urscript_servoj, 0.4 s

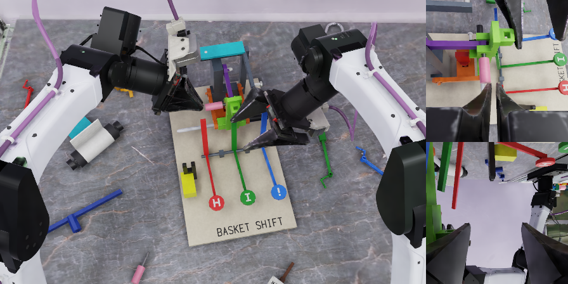R joints 17 125 109 -78 -43 88, 352 -47 167, -25 64 -73, -95 -32 4, 59. L joints -17 115 97 -38 57 42, 407 42 185, 3 -89 -45, -98 -11 15, 4. Camera 5 6 868, 42 1 -91, 0 -100 -1
servoj([0.2946, 2.1816, 1.9022, -1.3577, -0.7439, 1.5342]) # right
rq_move(85) # right
servoj([-0.3033, 2.0107, 1.6932, -0.6614, 1.0014, 0.7388]) # left
rq_move(243) # left

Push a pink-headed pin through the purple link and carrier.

servoj([0.2841, 2.1269, 1.8897, -1.3390, -0.6498, 1.4513]) # right
rq_move(81) # right
servoj([-0.2570, 1.9435, 1.4374, -0.2676, 1.1464, 0.8550]) # left
rq_move(246) # left
